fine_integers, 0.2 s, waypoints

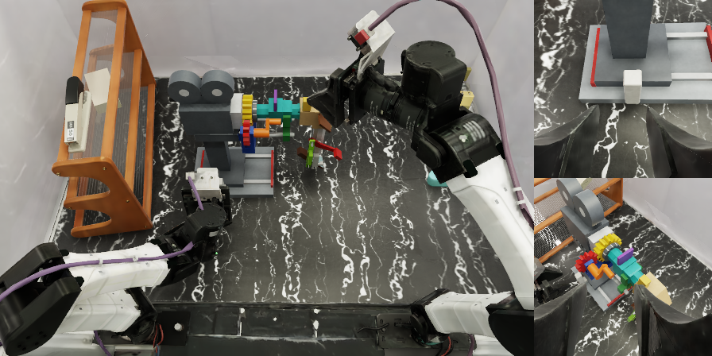R 309 -72 417, 66 73 -18, 75 -67 0, 46. L 281 163 102, 97 4 -26, 3 -100 -3, 43. Camera -172 -4 921, 52 4 -85, 2 -100 -4
30928,-7239,41718,-18932,-8456,-15847,4560,28050,16343,10179,-24557,-74,-18838,4325

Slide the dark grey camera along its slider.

30886,-7212,41728,-18915,-8478,-15948,4636,27986,15301,10215,-24933,149,-19052,4417
